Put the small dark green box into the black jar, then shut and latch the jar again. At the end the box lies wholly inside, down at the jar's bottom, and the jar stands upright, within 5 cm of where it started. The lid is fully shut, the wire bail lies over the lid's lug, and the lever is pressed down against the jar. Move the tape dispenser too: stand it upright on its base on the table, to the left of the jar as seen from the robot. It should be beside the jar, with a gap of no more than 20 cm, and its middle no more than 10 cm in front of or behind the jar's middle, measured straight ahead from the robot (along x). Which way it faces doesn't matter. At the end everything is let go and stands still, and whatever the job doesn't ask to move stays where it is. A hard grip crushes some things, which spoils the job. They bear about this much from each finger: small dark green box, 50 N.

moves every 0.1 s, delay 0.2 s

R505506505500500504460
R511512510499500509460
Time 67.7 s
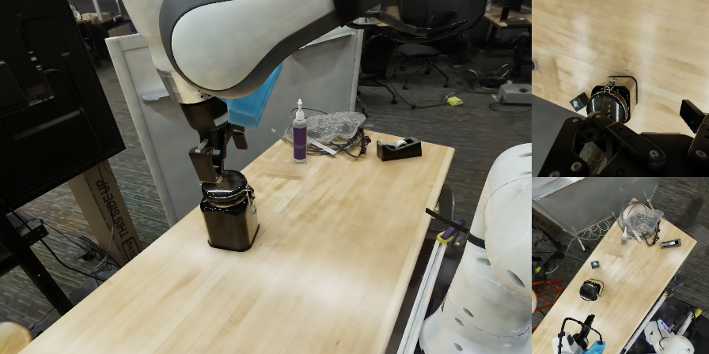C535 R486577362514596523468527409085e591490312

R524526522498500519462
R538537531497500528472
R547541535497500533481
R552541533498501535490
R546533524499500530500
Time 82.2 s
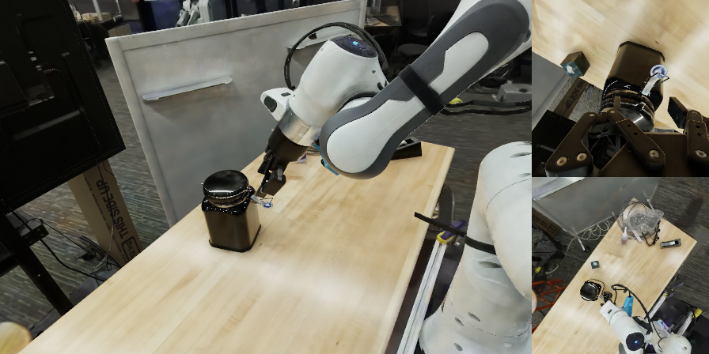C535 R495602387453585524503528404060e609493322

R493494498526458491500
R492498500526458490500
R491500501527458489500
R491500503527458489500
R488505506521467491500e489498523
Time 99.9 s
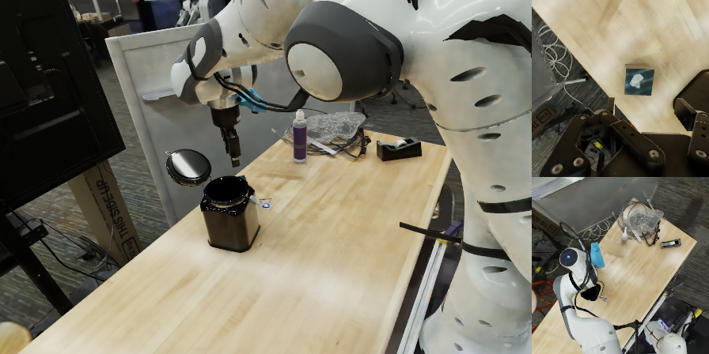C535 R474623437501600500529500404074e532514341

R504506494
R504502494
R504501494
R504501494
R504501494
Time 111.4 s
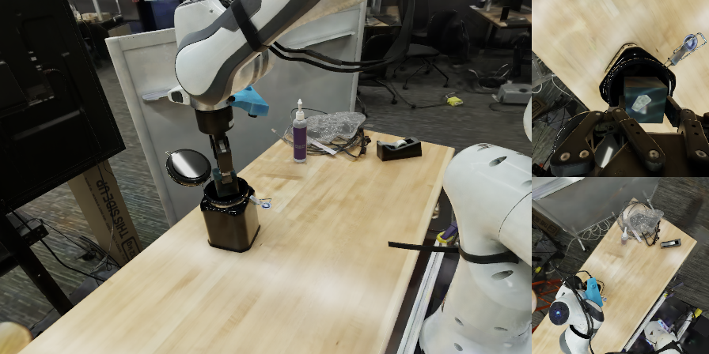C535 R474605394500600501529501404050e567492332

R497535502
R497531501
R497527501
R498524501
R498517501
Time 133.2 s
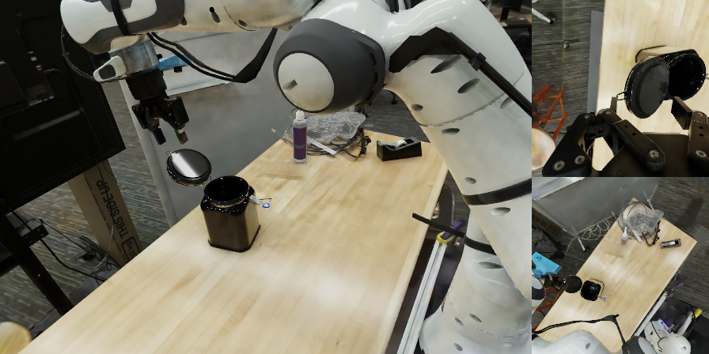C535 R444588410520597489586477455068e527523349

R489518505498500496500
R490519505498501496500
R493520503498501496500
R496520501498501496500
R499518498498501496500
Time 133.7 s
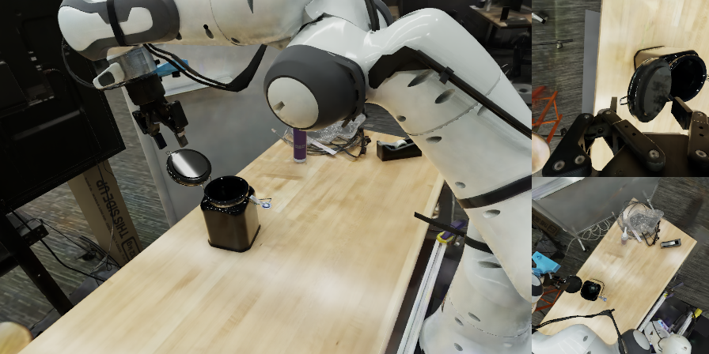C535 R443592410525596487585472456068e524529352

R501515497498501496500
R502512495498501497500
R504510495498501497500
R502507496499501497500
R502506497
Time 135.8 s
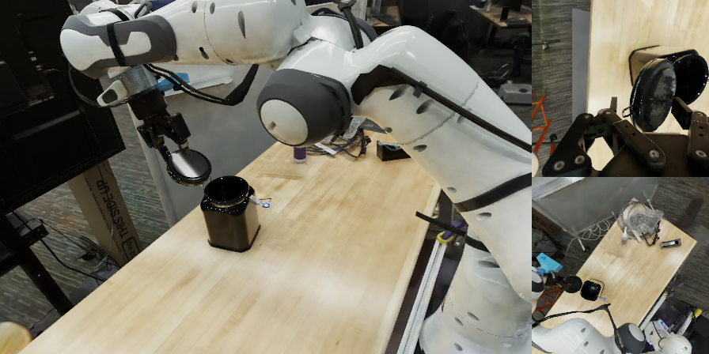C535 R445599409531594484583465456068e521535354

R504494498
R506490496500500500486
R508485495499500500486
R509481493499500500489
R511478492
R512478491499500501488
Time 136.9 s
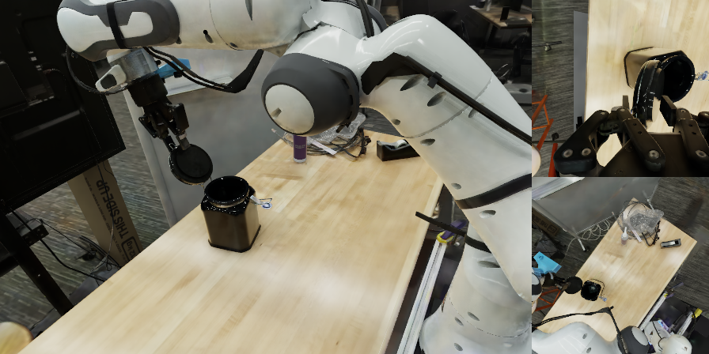C535 R448589409530594485583467455042e524528352

R519485485503499508494
R521487484504500510500
R524490483504500511500
R526491482504500511500
R524496483502500508500
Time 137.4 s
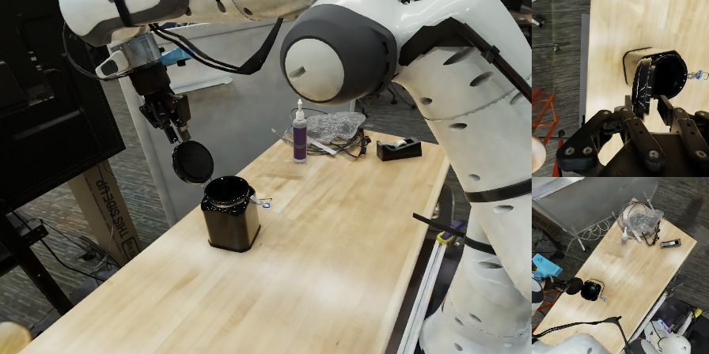C535 R450583407522597490586476455036e531517346

R520500485501500505500
R516504488500500503500
R511507492
R509507494
R508506496
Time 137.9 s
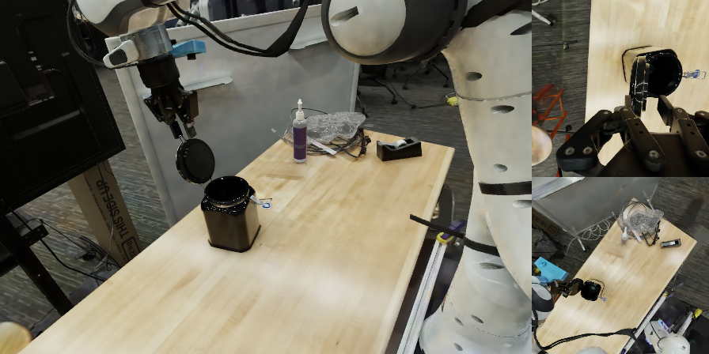C535 R454581404517598491587481455036e540507342

R509505495
R509506495
R509509496
R507510497
R504509499
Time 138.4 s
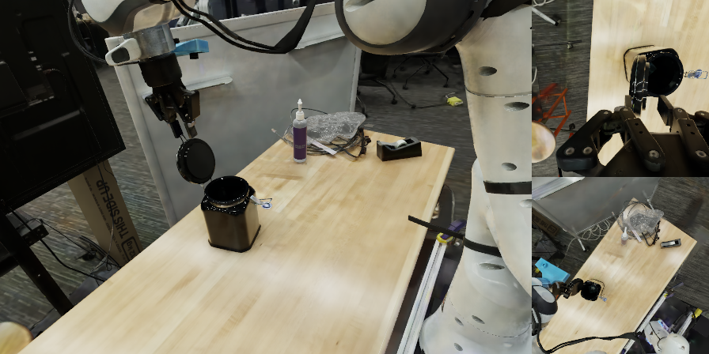C535 R455580403515599493587484454036e542505340

R501505500
R499501501
R497499502
R497498502
R497498502
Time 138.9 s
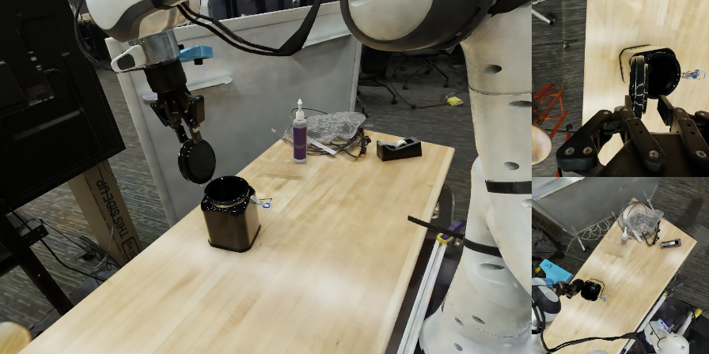C535 R457582403516598492587482454036e543504340

R497498502
R497498502
R497498502
R498499502
R498500502
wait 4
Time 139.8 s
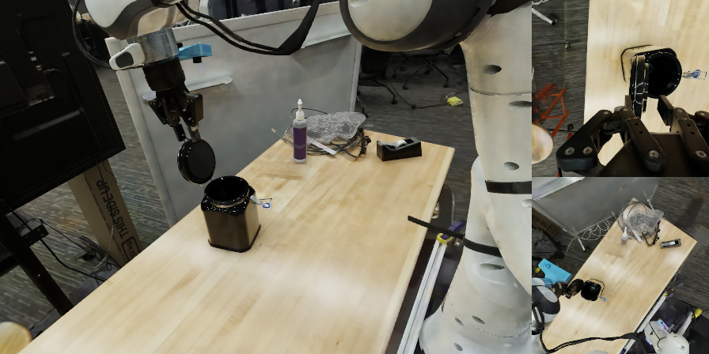C535 R456582403515599492587483454036e543505340

hold
R502500500
R503499499
R503499499
R507498496502500505500
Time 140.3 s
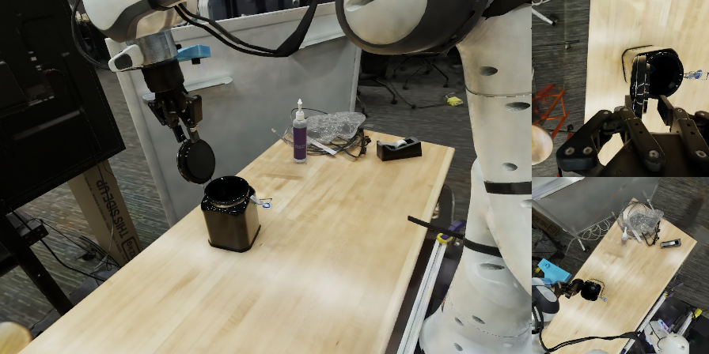C535 R455582403516598492587483454036e544504339

R511497494505500510500
R516497490509500516500
R522496483510499520500
R527497475511499523500
R530499470511500524500
R531502468511500525500
R531505466510500525500
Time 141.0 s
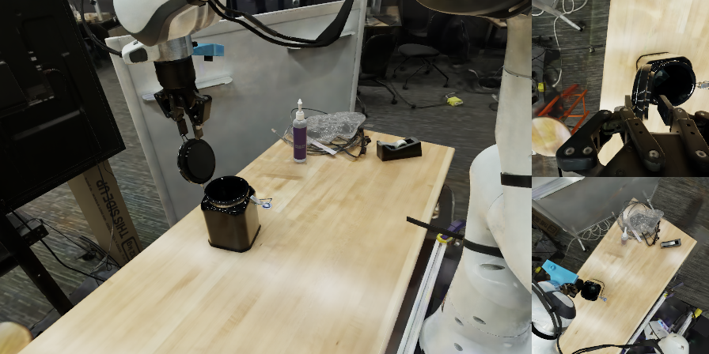C535 R458580406495600506589507455036e559496335

R531508465510499525500
R531509465510499525500
R530511465510500524508
R530512466509500522508
R531515468508500519516
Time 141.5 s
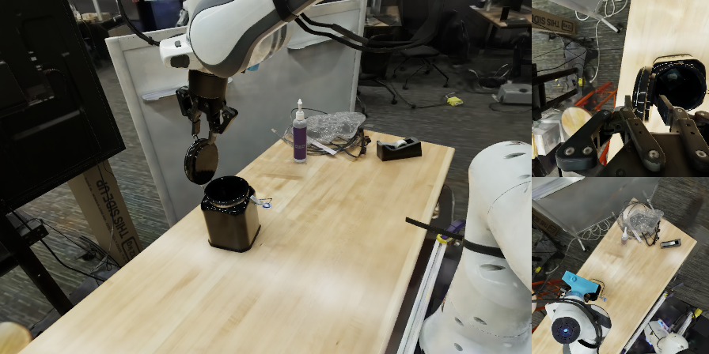C535 R465582402468593519583537459038e582490330

R530518470506500517510
R528523472504500512507
R526527473502501509500
R522528477501501506506
R518528479501501505506
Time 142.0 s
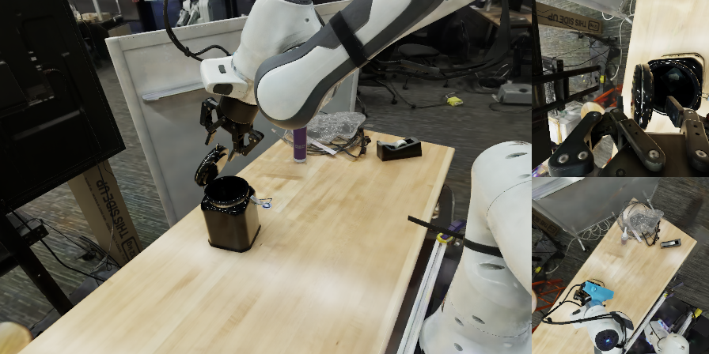C535 R474589396454585525577552462054e595490327

R514524483501501505506
R511523485500501504500
R509521487500501504500
R507520489500501504500
R507517491501501504500
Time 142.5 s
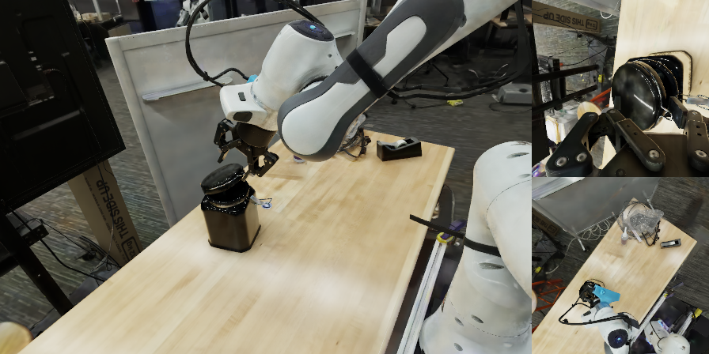C535 R480599392453585525576553462061e595490327

R507515491501501504500
R512506488500501504500
R517499486500502504500
R522491483494513506460
R527485480488523509460
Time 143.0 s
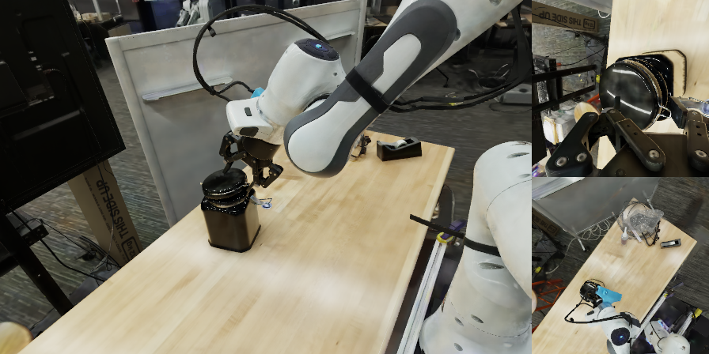C535 R482604391454585525576553462060e594490326

R530482476481533511460
R532481473477540513460
R534482472475544513462
R535484472475546513471
R536489472475547513480
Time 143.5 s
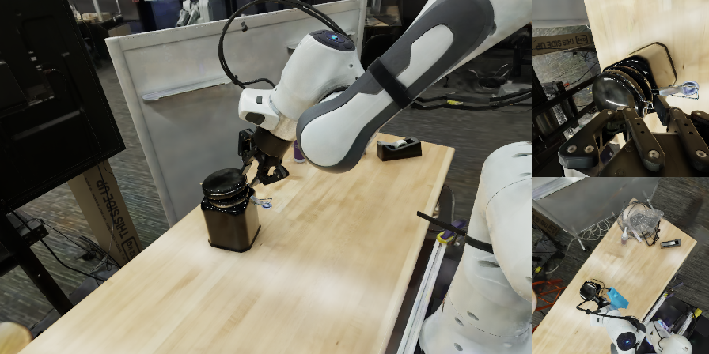C535 R489600388455586524550547427020e602491319

R537492473475547512489
R537495473476548512500
R537497474476549512500
R534498477479544510500
R531499479482539509500
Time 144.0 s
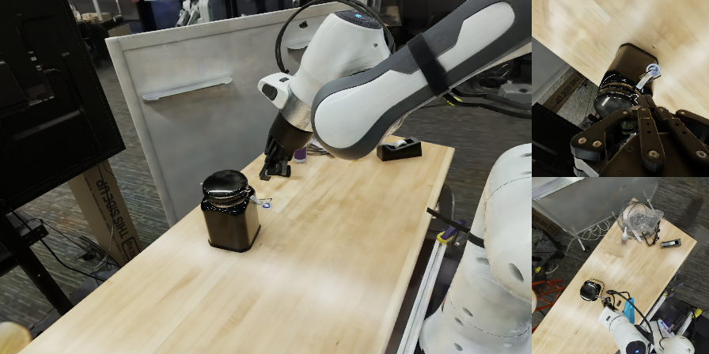C535 R499596382459588522493521402000e613495306

R526500483486530507500
R522501486490523506500
R517503490494515504500
R513505492497509503500
R510506493498506502500
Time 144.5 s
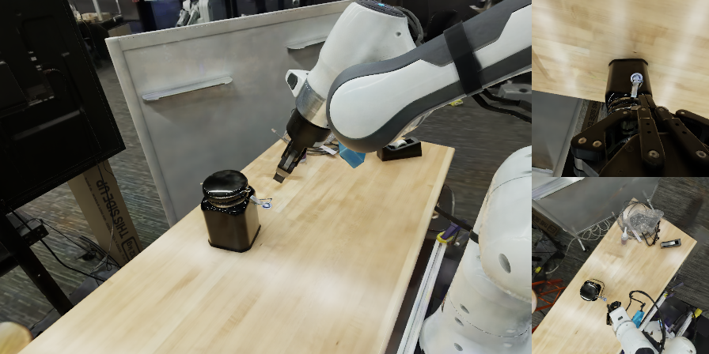C535 R506594378460589520459502409000e619500296

R509506494499504501500
R508506494499504501500
R508506494499503501500
R507505495
R505502497
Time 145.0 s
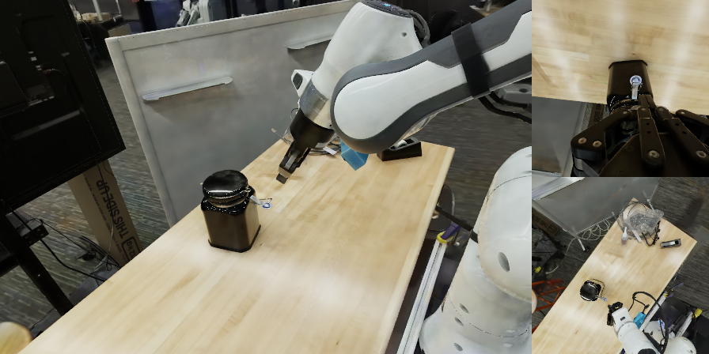C535 R507595377460590520456500410000e620501294

R503500498
hold
hold
hold
hold
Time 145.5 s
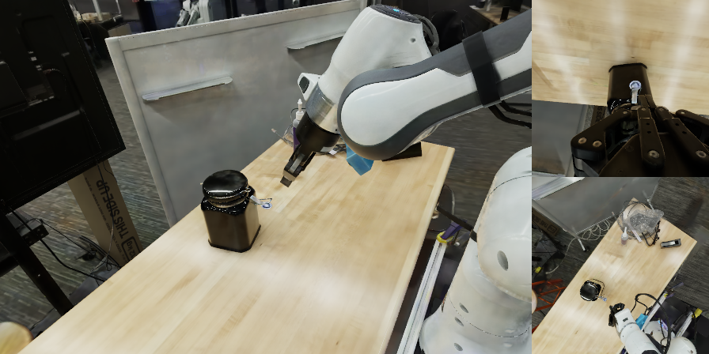C535 R509595376460589521454500411000e622503292

hold
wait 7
R498499501
R498499501
R498498501
R498499501
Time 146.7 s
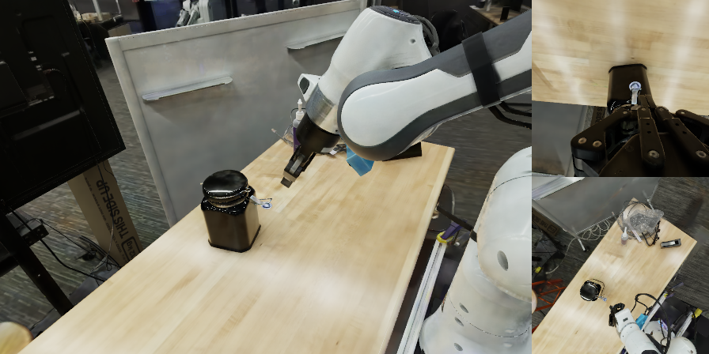C535 R509596376460589520454500411000e621503292

hold
hold
hold
hold
hold
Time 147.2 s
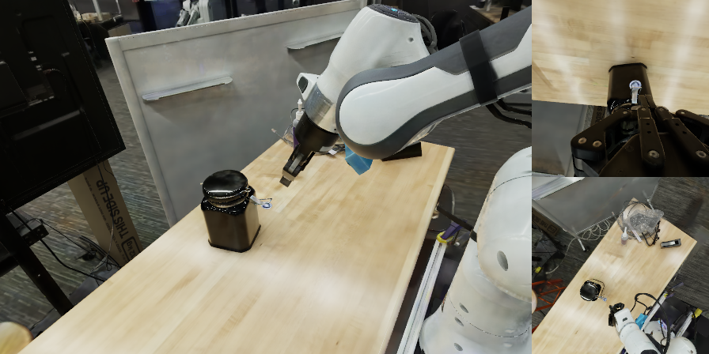C535 R508595376460589520454500411000e620502293

hold
R499508501
R498516501
R496526502
R495535503
R494540503501500501500
R494542503e454477524
R494537506
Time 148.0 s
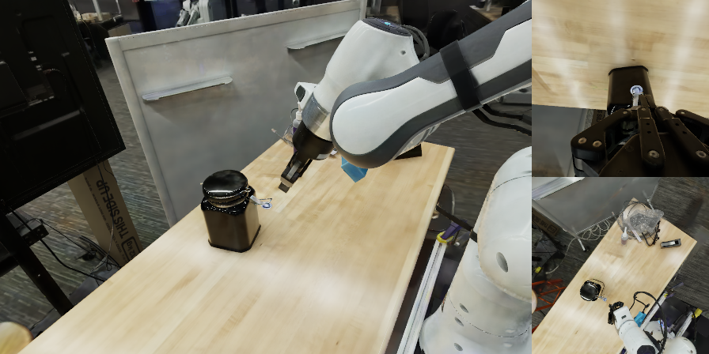C535 R507602376460589519454498411000e615498297

R496532511503500499500
R497525512503500499500
R494519511
R493511508
R495505506
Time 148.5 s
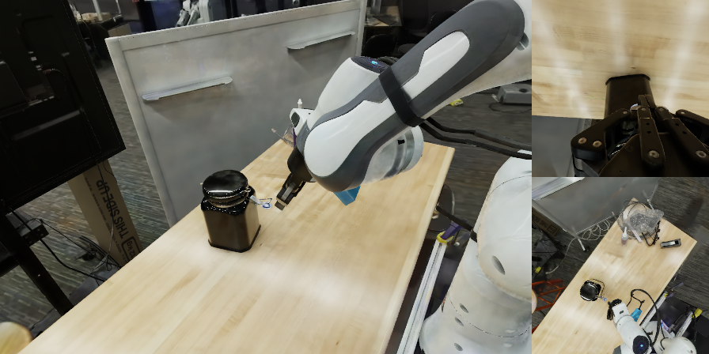C535 R505613377460590520453499412000e603492304

R497502505
R499499505
R500498504
R500498504
R501499503
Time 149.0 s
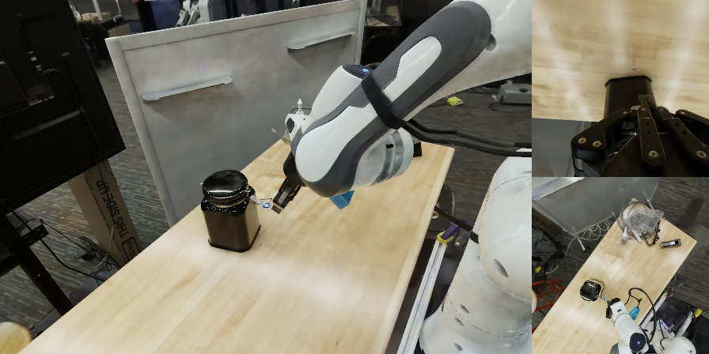C535 R503615378461590520453499412000e599491309

hold
hold
R502501499
R502501499
R502501498
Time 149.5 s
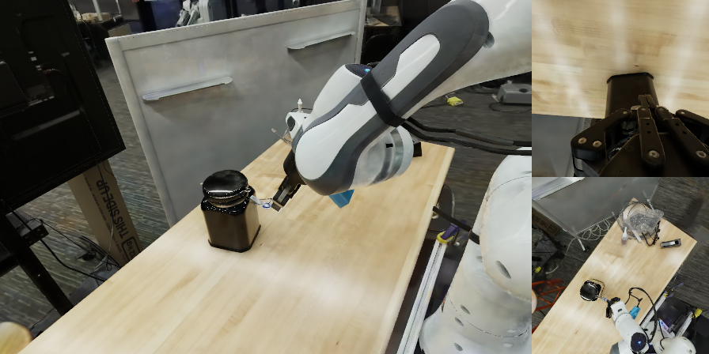C535 R503615379459589521454500411000e599491309

R502501499
R502501499
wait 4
R495496502
R490493505
R486486507
R483480509
R481479510
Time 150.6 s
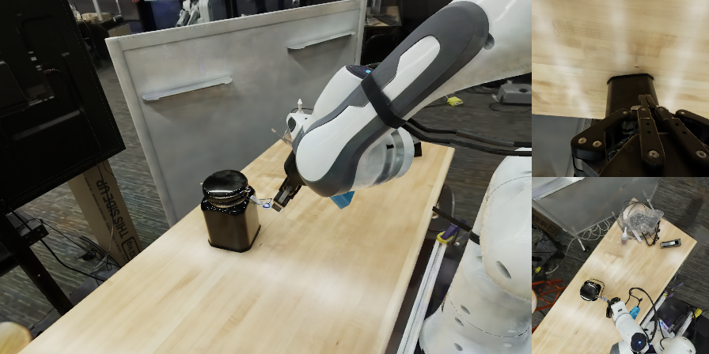C535 R502614379459589521454500411000e599491309

R481480511
R480484513498502498500
R479489514498502497500
R480495513497501497500
R482500512497501496500
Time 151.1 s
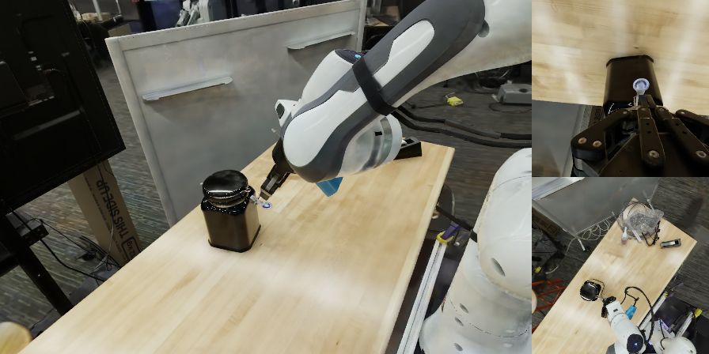C535 R496607382457587523454501411000e597491308

R487503510497501496500
R492503508497501496500
R504501500497501497500
R514498494497501497500
R519498491498501497500
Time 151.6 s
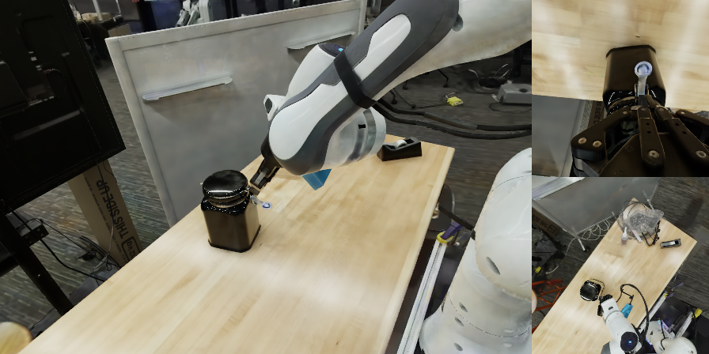C535 R492607385458588522455501411000e594490310

R524498489498502498500
R519508492499502498500
R512517496
R507524498
R503528499
